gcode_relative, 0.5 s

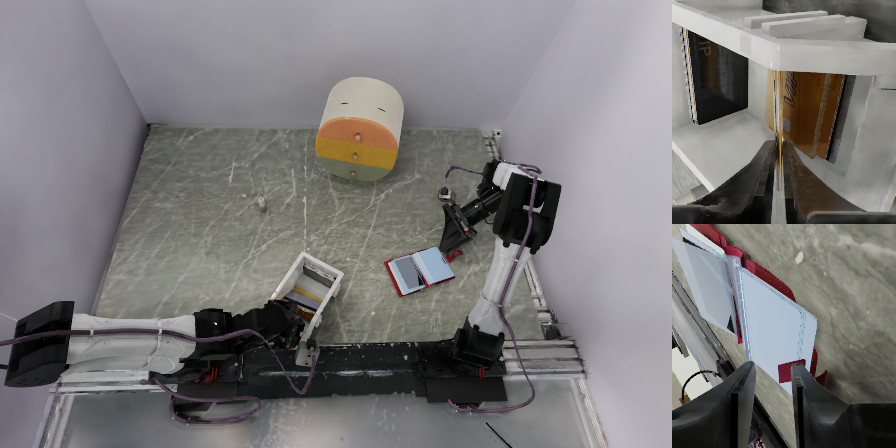R 292 -309 34, -27 74 -61, 21 -58 -79, 24. L 118 88 63, 43 -65 -63, -64 28 -72, 4. Camera -175 35 938, 51 -5 -86, -3 -100 4

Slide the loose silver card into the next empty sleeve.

T1 G91 G1 X0.0 Y0.0 Z0.0 A0.0 B0.0 C0.0 S24.5
T2 G91 G1 X-3.7 Y-2.8 Z-2.6 A-0.3 B-0.7 C-5.6 S0.0
